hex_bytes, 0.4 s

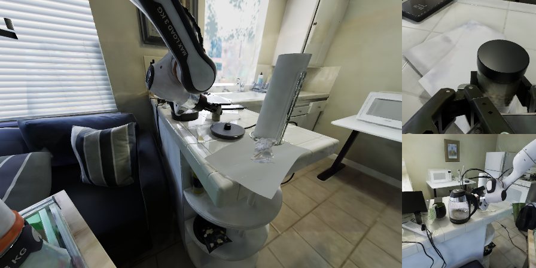R 81 166 610, 68 44 58, 66 -1 -75, 43. Camera 227, 1 43 90, 100 -3 0

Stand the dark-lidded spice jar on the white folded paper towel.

7AC7E08647FA80A807F67
